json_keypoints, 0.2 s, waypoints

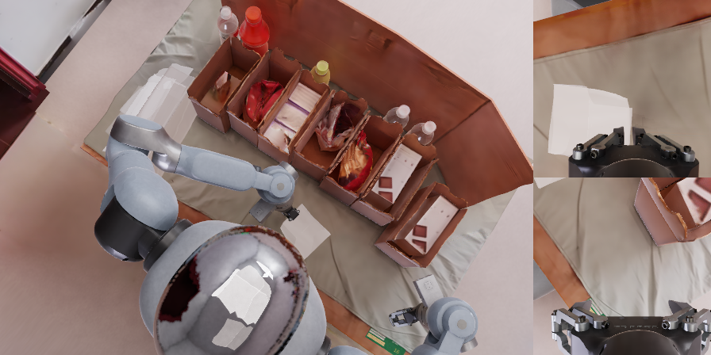R 231 -360 176, 1 0 -100, 87 -50 0, 103. L 237 44 25, -2 -22 -97, 9 97 -23, 13. Camera 71 -4 1472, 15 12 -98, 63 -78 0
{"right": {"points": [230.3, -359.7, 296.0, 177.7, -328.9, 175.8, 284.3, -390.2, 176.3]}, "left": {"points": [239.3, 70.5, 141.9, 238.4, 59.3, 21.3, 235.6, 27.7, 28.7]}}

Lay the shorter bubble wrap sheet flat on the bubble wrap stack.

{"right": {"points": [230.1, -359.7, 296.0, 177.6, -328.9, 175.7, 284.4, -390.2, 176.3]}, "left": {"points": [239.3, 70.3, 141.9, 239.4, 70.5, 18.7, 234.6, 16.3, 31.2]}}
